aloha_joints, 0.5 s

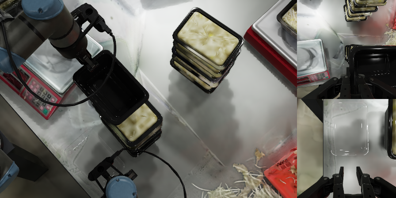R joints -23 -82 -139 -41 94 -23, 251 -60 75, 1 17 -99, 100 0 1, 33. L joints -86 -76 -95 -96 77 4, 413 196 385, 10 -23 -97, -1 -97 23, 11. Camera 263 -194 1519, 17 18 -97, 73 -68 0
[-1.496, -1.324, -1.654, -1.675, 1.345, 0.068, 0.13, -0.399, -1.436, -2.424, -0.721, 1.638, -0.396, 0.38]

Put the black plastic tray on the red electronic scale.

[-1.104, -1.257, -1.748, -1.725, 1.338, 0.413, 0.00, -0.399, -1.436, -2.424, -0.721, 1.638, -0.396, 0.38]
